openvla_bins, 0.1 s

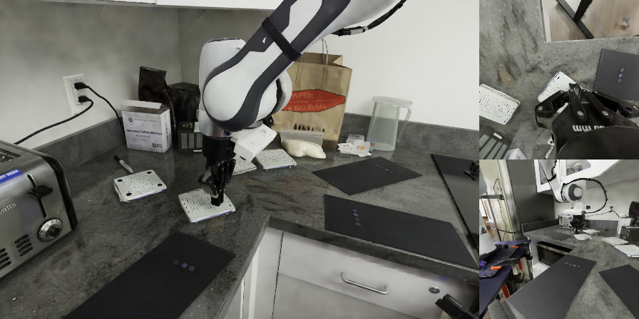R -51 92 665, -6 90 43, -43 37 -83, 11. Camera 447, 3 -89 -46

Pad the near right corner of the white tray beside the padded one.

130 128 131 129 128 127 0
